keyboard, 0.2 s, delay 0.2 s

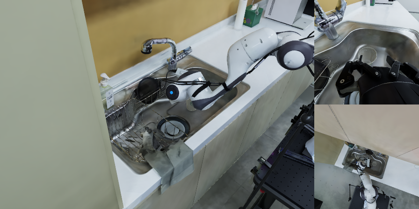R 207 889 1064, 41 57 71, 86 1 -51, 88. Camera 1169, 0 68 73, 100 0 0

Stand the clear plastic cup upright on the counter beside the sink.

> r1
